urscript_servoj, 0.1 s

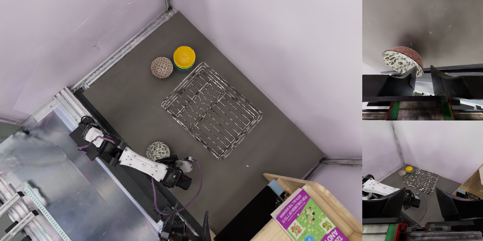R joints 43 37 84 -47 13 -1, 155 -215 473, 86 52 0, 52 -86 0, 89. L joints -70 131 108 -77 -13 -41, 147 -40 46, 15 23 -96, -47 -84 -27, 38. Camera 238 -79 1199, 11 11 -99, 73 -68 0
servoj([0.7516, 0.6440, 1.4727, -0.8147, 0.2201, -0.0156]) # right
rq_move(0) # right
servoj([-1.2154, 2.2865, 1.8853, -1.3377, -0.2350, -0.7157]) # left
rq_move(145) # left

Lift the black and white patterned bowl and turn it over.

servoj([-1.2154, 2.2865, 1.8849, -1.3373, -0.2329, -0.7133]) # left
rq_move(156) # left
